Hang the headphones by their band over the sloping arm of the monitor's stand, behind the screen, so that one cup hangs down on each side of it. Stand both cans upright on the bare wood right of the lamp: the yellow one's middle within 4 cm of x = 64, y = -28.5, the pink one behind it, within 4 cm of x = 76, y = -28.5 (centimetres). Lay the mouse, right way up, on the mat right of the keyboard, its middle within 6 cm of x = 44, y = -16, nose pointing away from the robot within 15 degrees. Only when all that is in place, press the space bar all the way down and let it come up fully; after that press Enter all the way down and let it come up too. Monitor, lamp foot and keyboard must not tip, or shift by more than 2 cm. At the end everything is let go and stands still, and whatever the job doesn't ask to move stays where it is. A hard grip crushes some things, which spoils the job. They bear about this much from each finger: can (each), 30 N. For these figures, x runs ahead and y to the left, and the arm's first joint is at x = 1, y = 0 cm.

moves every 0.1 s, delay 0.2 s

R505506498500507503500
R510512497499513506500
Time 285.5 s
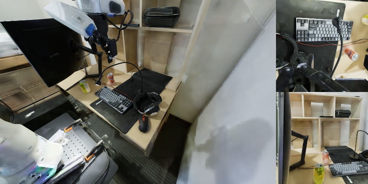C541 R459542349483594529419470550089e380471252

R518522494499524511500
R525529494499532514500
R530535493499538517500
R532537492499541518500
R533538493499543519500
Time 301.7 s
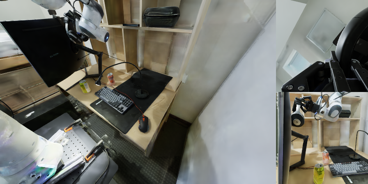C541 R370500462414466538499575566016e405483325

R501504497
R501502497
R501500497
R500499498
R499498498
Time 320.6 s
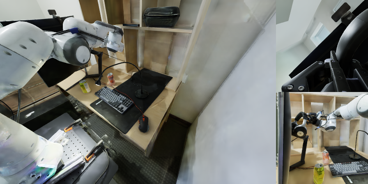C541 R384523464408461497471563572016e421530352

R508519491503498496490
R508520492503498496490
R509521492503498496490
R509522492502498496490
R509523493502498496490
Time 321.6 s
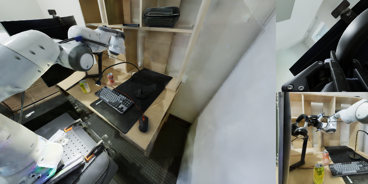C541 R387528463409460495470561573016e422537352

R504514494501499496490
R503513495501499496490
R502511495501499497490
R500507496
R499502497
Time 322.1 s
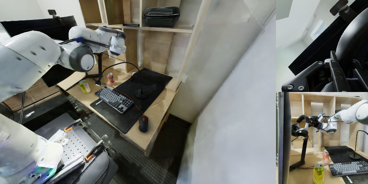C541 R388530462407463495471562573016e423538352

R499498498
R499497498
R499496499
R499497499
R498498499
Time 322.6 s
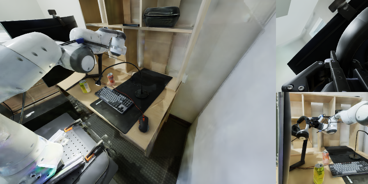C541 R389532462407464495472562574016e423539352

R498499500
hold
hold
hold
hold
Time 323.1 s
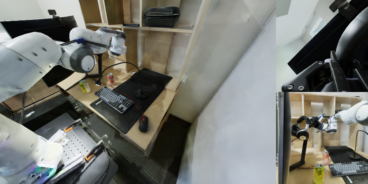C541 R388532461407464494472561574015e423539352

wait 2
R501498500
R501498500
R495502503498500499490
R490506507497500498490
R484510510496500496490
R480513514495500495490
R478515517494501494490
R477517518494501494490
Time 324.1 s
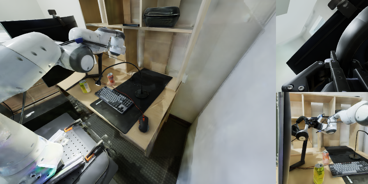C541 R386533462406465494472562573015e422539353

R478519517493502494490
R480521517493503493490
R481523515492505492490
R482524514491507492490
R482525512491509492490
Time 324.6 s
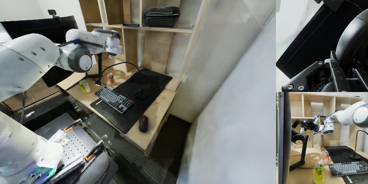C541 R377540466404471495476568569015e418540355

R481525509492510491490
R486516505494508493490
R486514502495509493490
R487513501495509493490
R487514500496509493490
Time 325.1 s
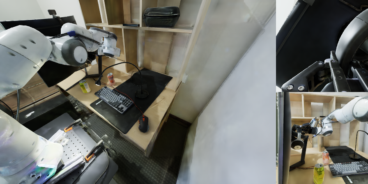C541 R371550470402479504486576563015e415532354

R488513498496509493490
R488511497497508494490
R490510497497507495490
R492507497498506495490
R494507497499505496490
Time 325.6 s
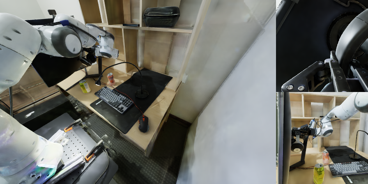C541 R367555471402484512495580560015e413523352

R495507497499504497490
R495508498500503497490
R496507499500503497490
R496504499500503498490
R496502500500502498490
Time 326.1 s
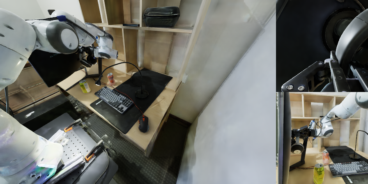C541 R367558470402486515498581559015e412520351

R496500500501502498490
R496499500501502498490
R496499500501502498490
R496499500
R496498499
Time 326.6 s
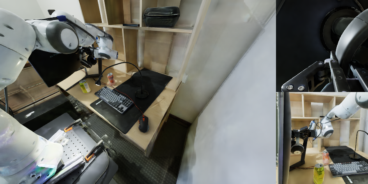C541 R366559470402487516499581559015e412519351

R497499499
R499499499
hold
hold
hold
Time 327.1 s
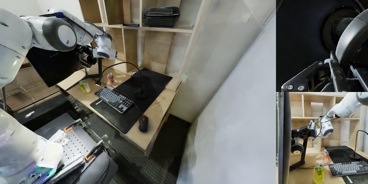C541 R365559470402489518501581559015e411517351

hold
hold
hold
hold
hold
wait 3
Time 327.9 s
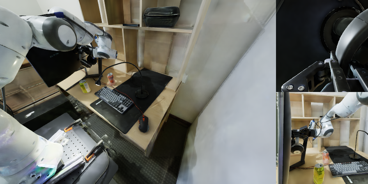C541 R366559470402488518501581559015e411517350

hold
R500501500500500500539
R500501500500500500539
R500501500500500500538
R500502500500500500529
R500503500499500500521
R500504500499500500512
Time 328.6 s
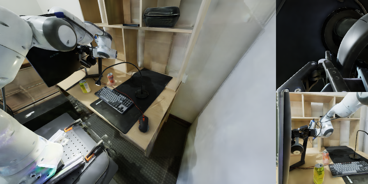C541 R365558470402488518501580559038e412517350

R500504500
R500504500
R500503500
R500503500
R501502500
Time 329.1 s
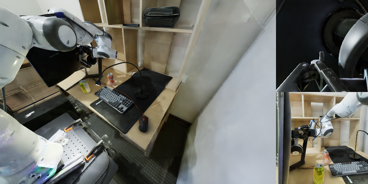C541 R365558470402488518501580559055e412517350

hold
hold
hold
R510502499
R519505498
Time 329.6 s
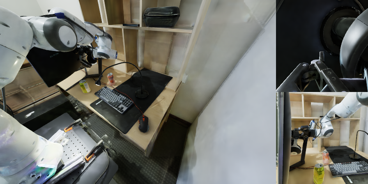C541 R366559470402488518501581559055e412517351

R532508497
R541509495
R549506485501498500500
R552503476502497499500
R540500472512491491500
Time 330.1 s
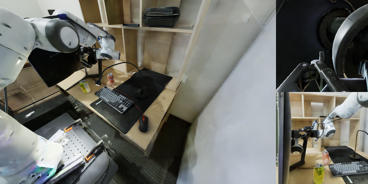C541 R374562470403489520503581559055e415518350

R526497471522487483500
R510496474530483476500
R500497478534480473500
R497498480536479471500
R496499481537479471500
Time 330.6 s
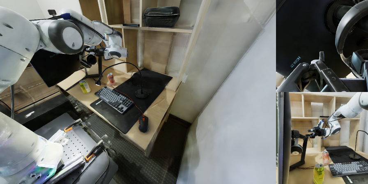C541 R388562460400501509507568573055e420519348

R498498481537479470500
R500497480537479471500
R502497481537480471500
R503497482537481471500
R504500481537480471500
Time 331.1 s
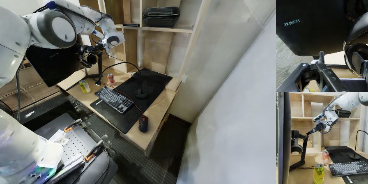C541 R388562454407537493503527596055e414513348

R505501478537479472500
R509505476536477473500
R512508473534476474500
R517514472533473475506
R520518471531471475506
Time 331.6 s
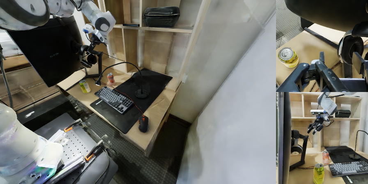C541 R391563451430571496479484597055e404497340

R525523472529469476509
R529527473528467476500
R533531475526464476509
R536534477524463476506
R539537479522461475510
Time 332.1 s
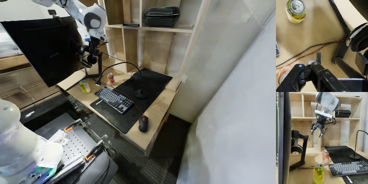C541 R401572446456589506439465572065e397485329

R541538481521460475505
R543540483519459475511
R544540484517459475507
R541537486515463477510
R538533487513466480500
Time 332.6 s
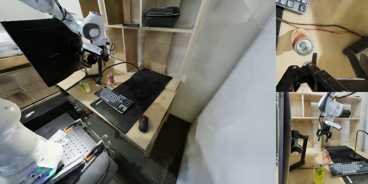C541 R418587442480597516406477526080e397481325

R530524490511473484505
R523518492508478488500
R512510496506486492500
R504504498504491495500
R500501500502494497500
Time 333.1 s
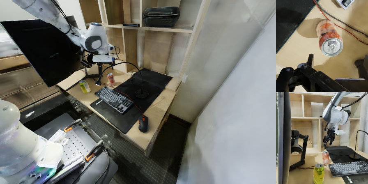C541 R432599438495597525400497492088e398481324

R498500500502496498500
R499499499501496498500
R499499499501497499500
hold
hold
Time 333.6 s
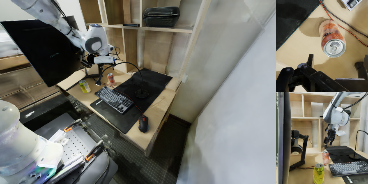C541 R432600438496596526401499487088e398481324

R500499498
R500498498
R499498498
R499498499
R499498499
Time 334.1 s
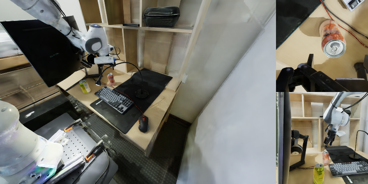C541 R433600438496596527401500485088e398481324

hold
hold
hold
hold
R500516505500499499500
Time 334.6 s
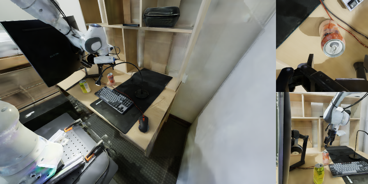C541 R432600438496596527401500485088e398481324

R500531509
R500550515
R501564521
R501564523
R502558526
R502542525
R503530523
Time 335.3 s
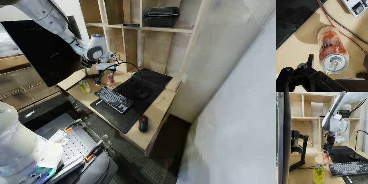C541 R431615439497597526401501484088e399487331

R503517519
R503509516
R502505513
R501504512
R501505509502500501475
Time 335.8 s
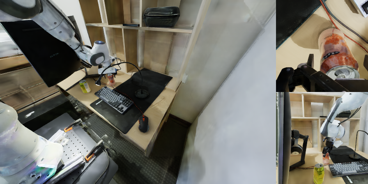C541 R431623442497597526401501484088e401493337

R501506506501500500475
R501505503501500500477
R500502501500500500487
hold
hold
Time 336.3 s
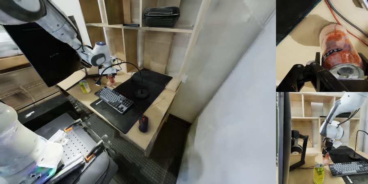C541 R432625445497596527401501484066e401495339

R499499498
R499499498
R499499498
R499499498
R499499498
R499499498
R500490496
R500480494
R500464490
R501449485
R501448481
R500452478
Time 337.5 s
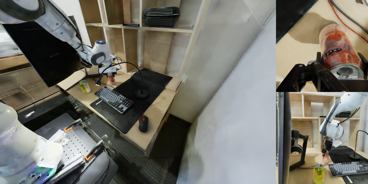C541 R432621446496596529401501484064e401493338

R498468479
R497483482497501499500
R497494485497501499500
R497499487497502499500
R498499489497502499500
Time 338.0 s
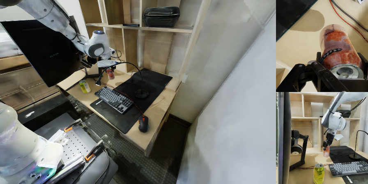C541 R433607444495595530402501482064e400486331

R499498491497502499500
R498496492
R498496494
R499497496
R500498498
